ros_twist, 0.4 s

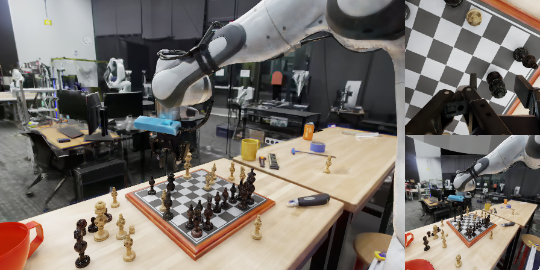R 609 92 137, 3 0 -100, 91 41 2, 46. Camera 38 477 419, 71 -66 -25, -67 -74 4

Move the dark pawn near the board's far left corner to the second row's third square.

twist: {linear: {x: 0.066, y: 0.031, z: -0.026}, angular: {x: 0.00, y: 0.01, z: 0.01}}
gripper: {position: 0.046}
